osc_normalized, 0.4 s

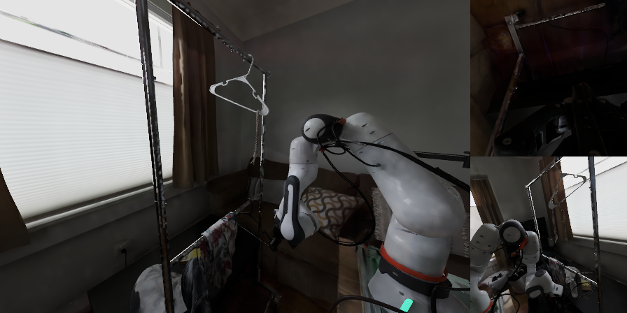R 434 -88 203, 24 -5 -97, 20 98 0, 6. Camera 193 594 831, 59 -79 -18, -80 -60 1

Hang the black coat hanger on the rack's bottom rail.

[0.006, -0.002, -0.008, 0.001, -0.007, -0.003, 0.24]
